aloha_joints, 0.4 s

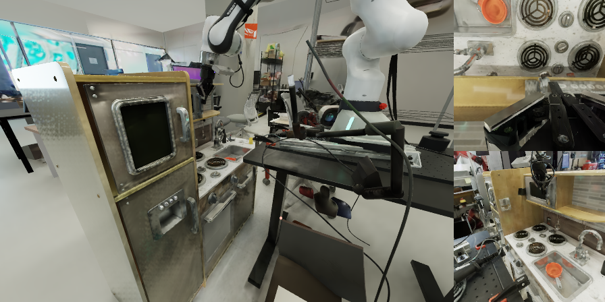R joints 36 25 -19 -116 11 152 4, 633 184 339, 22 3 -97, -10 100 1, 1. Camera 41 832 428, 53 -76 -38, -82 -57 0
[0.620, 0.435, -0.336, -2.019, 0.192, 2.644, 0.075, 0.01]

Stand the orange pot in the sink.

[0.696, 0.325, -0.392, -2.179, 0.126, 2.710, 0.156, 0.46]
